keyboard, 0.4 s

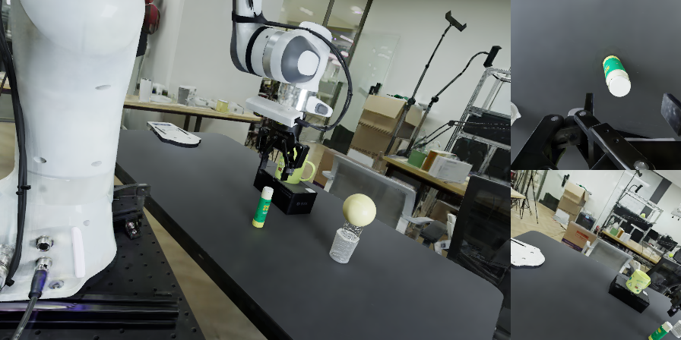R 113 244 723, 1 100 1, -74 0 67, 65. Camera 398, 9 32 94, 96 -26 0

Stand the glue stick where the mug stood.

> f31 s1 x7
